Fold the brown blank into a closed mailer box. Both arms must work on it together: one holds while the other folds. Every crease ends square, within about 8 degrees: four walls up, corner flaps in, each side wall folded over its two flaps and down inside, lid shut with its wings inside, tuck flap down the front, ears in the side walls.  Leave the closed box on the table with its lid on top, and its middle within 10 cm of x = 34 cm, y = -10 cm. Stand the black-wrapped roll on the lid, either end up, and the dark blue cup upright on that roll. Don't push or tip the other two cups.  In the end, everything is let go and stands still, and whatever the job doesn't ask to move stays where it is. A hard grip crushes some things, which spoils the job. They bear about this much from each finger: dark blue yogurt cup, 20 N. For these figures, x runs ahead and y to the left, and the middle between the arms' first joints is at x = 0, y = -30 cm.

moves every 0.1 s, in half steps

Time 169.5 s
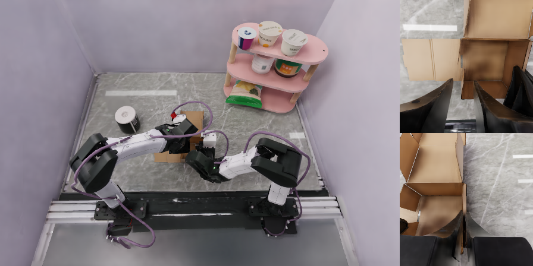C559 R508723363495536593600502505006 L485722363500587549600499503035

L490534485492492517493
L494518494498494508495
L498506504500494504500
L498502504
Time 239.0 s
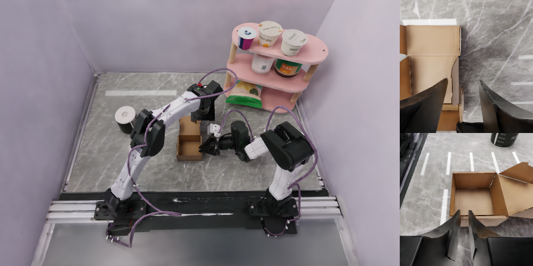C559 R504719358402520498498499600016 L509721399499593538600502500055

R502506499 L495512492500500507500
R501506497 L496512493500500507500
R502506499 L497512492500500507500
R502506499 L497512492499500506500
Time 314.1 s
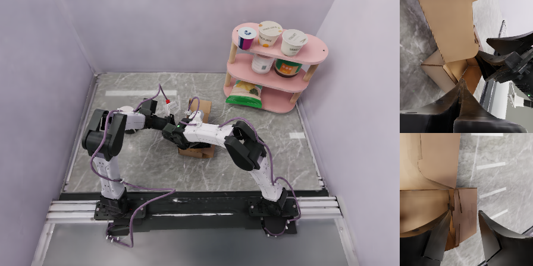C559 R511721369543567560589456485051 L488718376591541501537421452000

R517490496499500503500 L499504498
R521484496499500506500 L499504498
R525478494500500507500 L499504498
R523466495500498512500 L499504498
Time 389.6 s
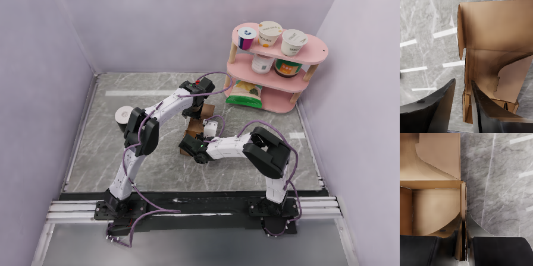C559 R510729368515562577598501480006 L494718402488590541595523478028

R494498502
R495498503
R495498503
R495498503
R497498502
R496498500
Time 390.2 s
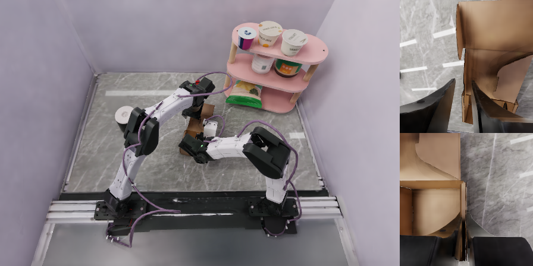C559 R510729368515562577598502480006 L494718402488590541595523478029

hold
hold
hold
L497498499497500488500
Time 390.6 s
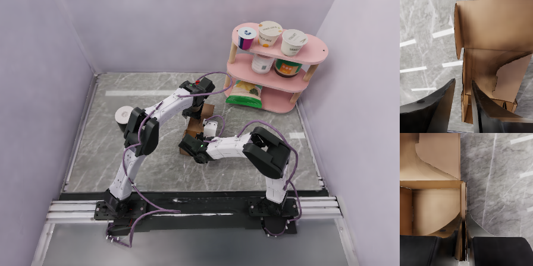C559 R510729368515562577598502480006 L495718402488590541595522478029

L496498500495502474500
L497498499497502476500
L497488507500500481500
L509482513504500488500
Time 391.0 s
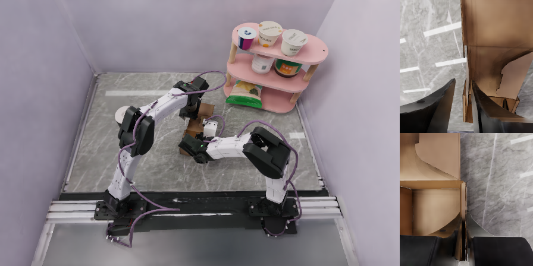C559 R510729368515562577598502480006 L493719401495592538596514478029

L512490507503502493500
L508492502502502496486
L507492503502500496486
L505494504502500496490
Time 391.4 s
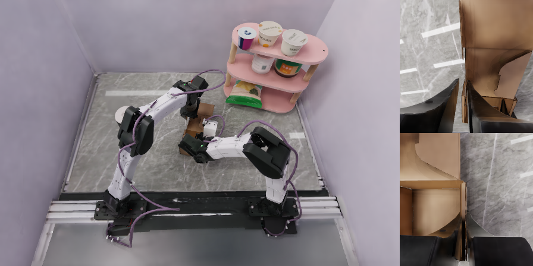C559 R510729368515562577598502480006 L493718402498592538597512478015

L504494502
L501494502
L500494500
L500496500500500500484
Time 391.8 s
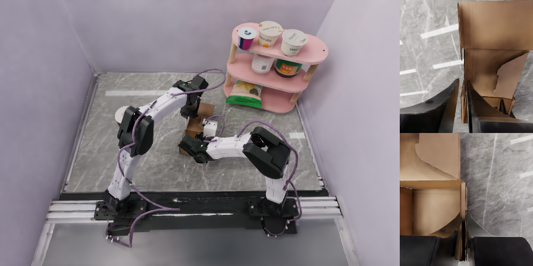C559 R510729368515562577598502480006 L494718402499592539597511477012

L499498498500500500484
L499500498501500502491
hold
hold
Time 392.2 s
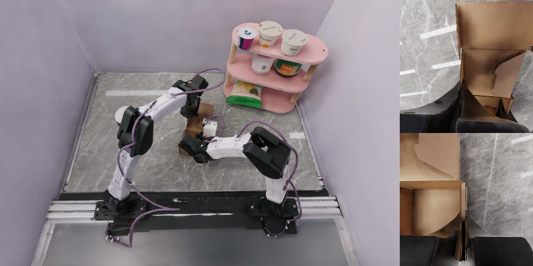C559 R510729369514562577598503480006 L494717402499592539597510477001

hold
hold
hold
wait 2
L497502499499500503514
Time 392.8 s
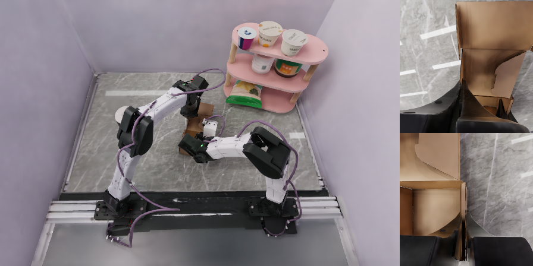C559 R510729369514562577598503480006 L494717402499592540597511477002

L496502500498500501512
L497502499498500501511
hold
hold
hold
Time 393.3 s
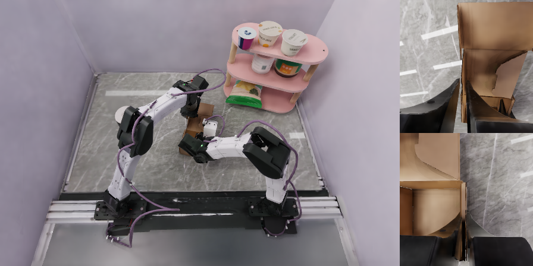C559 R510729368514562577598503480006 L494717402498592540597512477013

L499502498497500499514
L500502500497500499514
L500502500497500499511
hold
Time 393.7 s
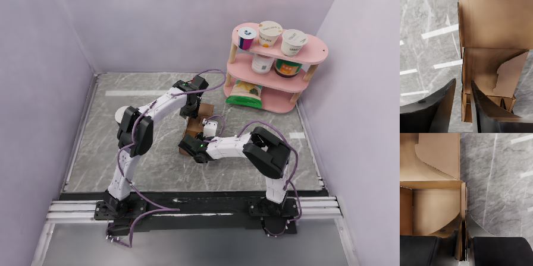C559 R510729368514562577598503480006 L494717401498592539597512477027

hold
L505500504
L505500504
L505500504
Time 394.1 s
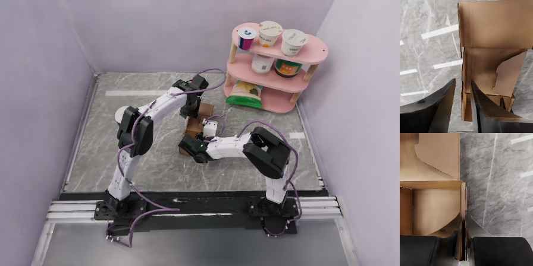C559 R510729368514562577598503480006 L494716402498592539597511477027

L503506501
L503506501
L502508499
L500506500
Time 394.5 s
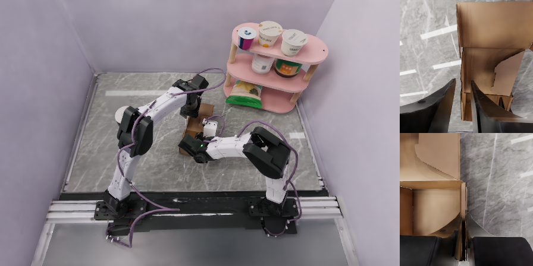C559 R510729368514562577598503480006 L494716402499592539597511477027

L500508500
L500508500
L500508500
L500508500
L500508500
L500506500
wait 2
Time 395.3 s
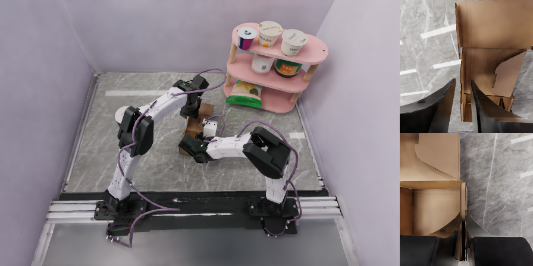C559 R510729368514562577598503480006 L494717402499592539597511477027

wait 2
L500488500
L500478500
L500466500
L498460501
L496458498
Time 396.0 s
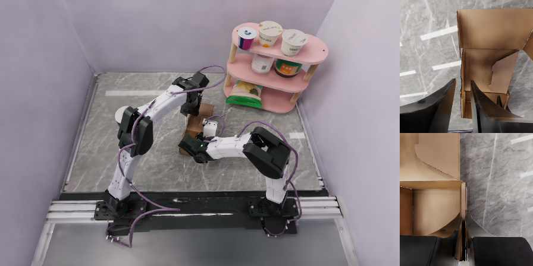C559 R510729368514562577598503480006 L495712403500592540597510477027

L494460494
L494458490
L492454488
L491468489496500505500
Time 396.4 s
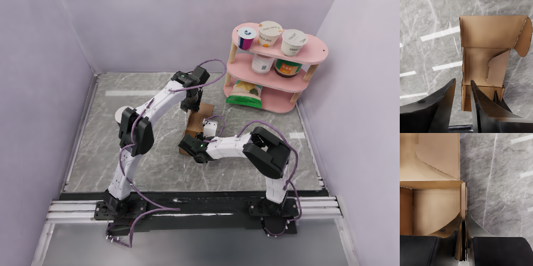C559 R510729368514562577598503480006 L496705404501591541597510477027

L490482488496498505500
L509500480490500492507
L532504475487500480507
L552506474486500466511
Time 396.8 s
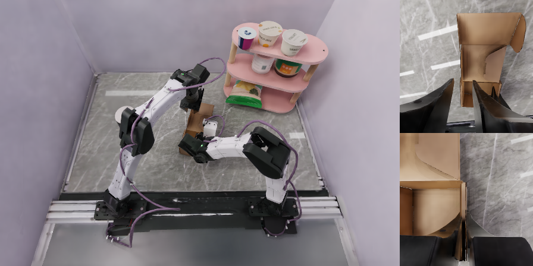C559 R510729368514562577598503480006 L497704402504592538597506476034

L565508472485498458507
L564526473486498452509
L559532474488496451500
L546512483495496458500
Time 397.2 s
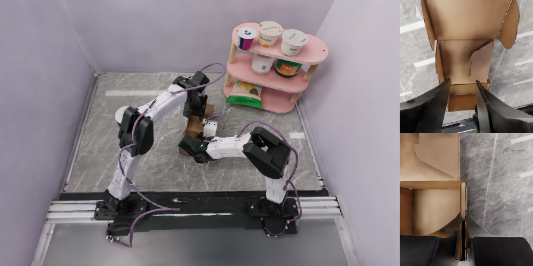C559 R510729368514562577598503480006 L503715396517595527597489477044

L546490497504496462500
L546474509509498466500
L536470508509498470500
L528478506508498479500
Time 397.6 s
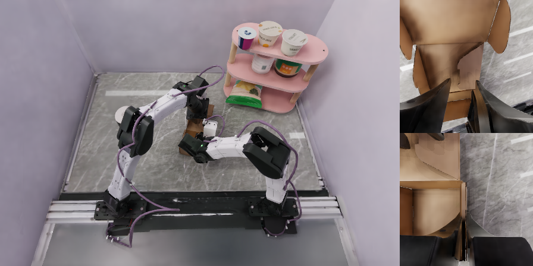C559 R510729368514562577598503480006 L508718396527592527595479478044

L522484505506498484500
L518484505506496487500
L514484503505498490500
L512490500504498491500
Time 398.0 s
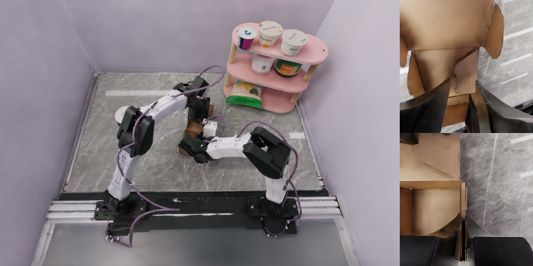C559 R510729368514562577598503480006 L510718398530591529595476478044

L511496498502498492500
L511500498502498492500
L512504500501498494500
L509502499501498494500
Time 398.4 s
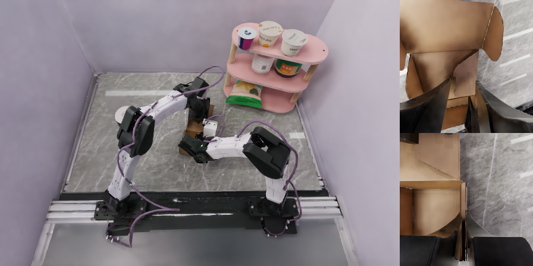C559 R510729368514562577598503480006 L511719398531590530594475478044

L508500497
L508500497
L505502497
L504502495
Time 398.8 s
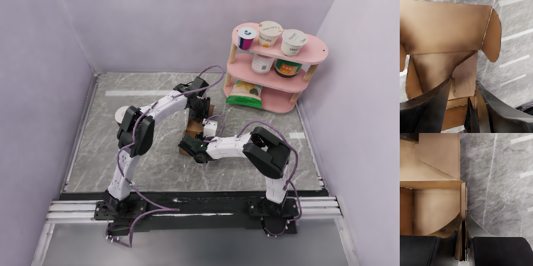C559 R510729368514562577598503480006 L511718399531590530594475478044

L504502495
L504502495
L504498495
L505494497
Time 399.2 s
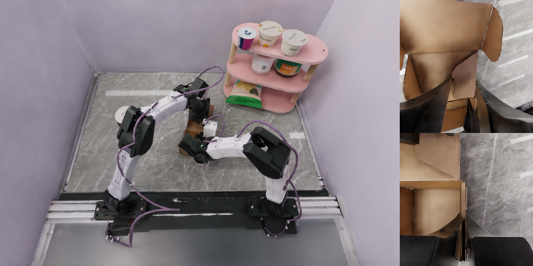C559 R510729368514562577598503480006 L511720398532590530594474479044

L503494498
L502494496
L501494497
L502492499
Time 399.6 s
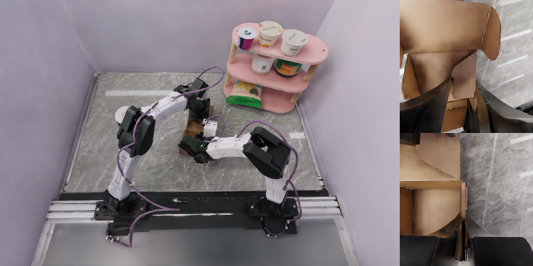C559 R510729368514562577598503480006 L511720398532590530594473480044

L502492499
L502490499
L502490499
L500492500
L498492501
L498492501
L498496501
L497500502
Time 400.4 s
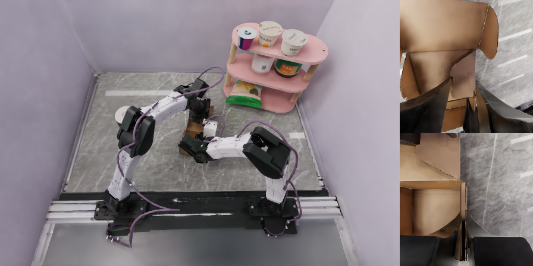C559 R510729368514562577598503480006 L512720398532590530594473479044

L497502502
L497506502
L501506502
L503504501
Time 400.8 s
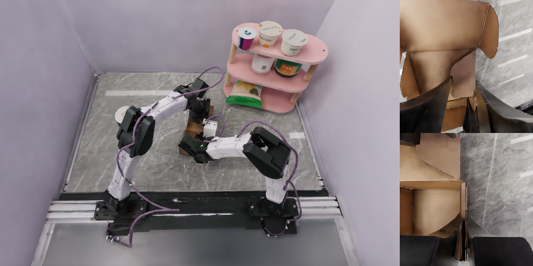C559 R510729368514562577598503480006 L512720398532590530594473479044

L507504500
L510504501502500496500
L513504499
L514504500
L516498499
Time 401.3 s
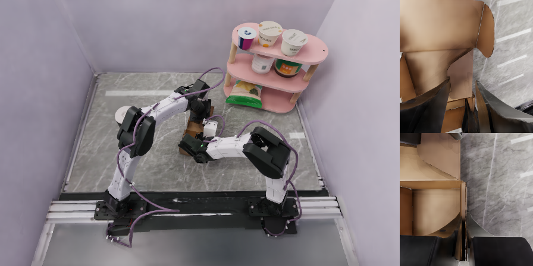C559 R510729368514562577598503480006 L513720397533590530594473479044

L517494501
L520488501502500499494
L521482503502500499494
L522480505502500499483
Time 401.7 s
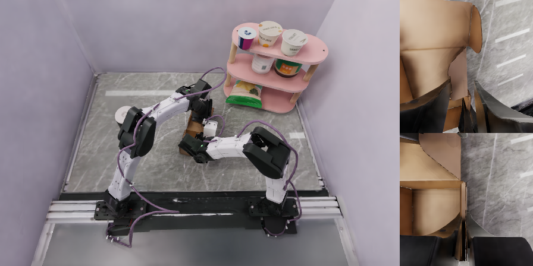C559 R510729368514562577598503480006 L515718397534589531593472478037

L520486506500500500487
L517500504498498501482
L515510502498498504490
L507520500497498507494
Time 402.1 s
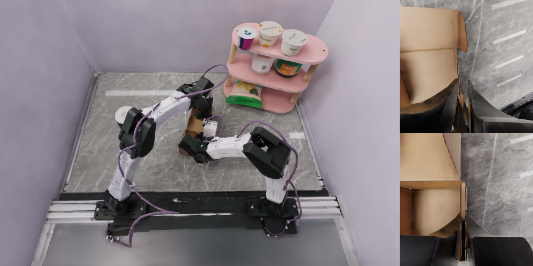C559 R510729368514562577598503480006 L518714397536587532592470477018

L503524501496498509500
L496526500498496515505
L489526502501496523505
L489528502503496531507
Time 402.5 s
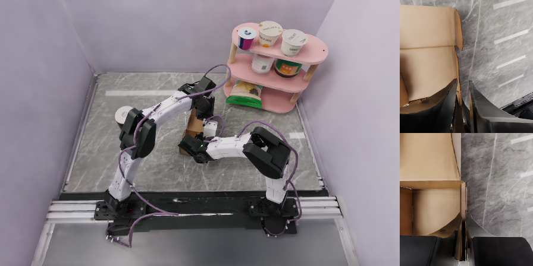C559 R510729368514562577598503480006 L519712396534588533593473476022

L488534500504496536500
L488540500501496539500
L484544501500496540500
L481544503498496534500
